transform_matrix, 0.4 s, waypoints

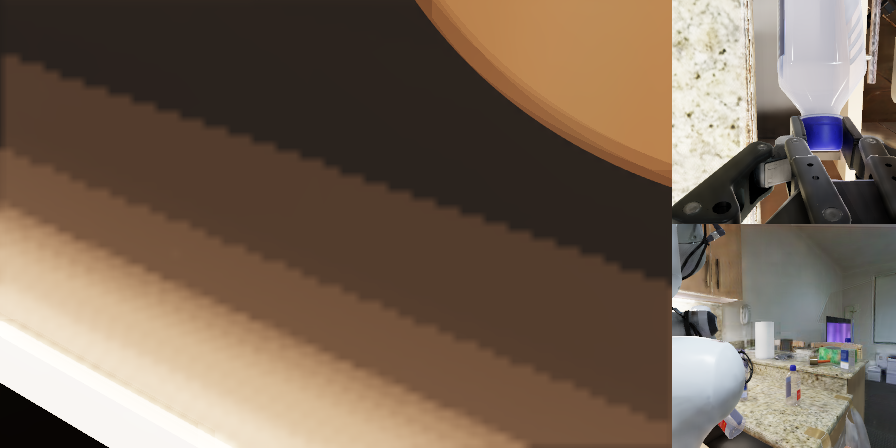R 271 318 93, 1 -16 -99, -100 2 -2, 30. Camera -23 871 741, 40 -67 -63, -86 -51 0
matrix: -0.019 -1.000 0.013 0.271 -0.988 0.016 -0.156 0.318 0.156 -0.016 -0.988 0.093; gripper: 0.030

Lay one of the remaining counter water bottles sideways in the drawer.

matrix: -0.033 -0.998 0.046 0.275 -0.974 0.022 -0.227 0.326 0.226 -0.052 -0.973 0.083; gripper: 0.000
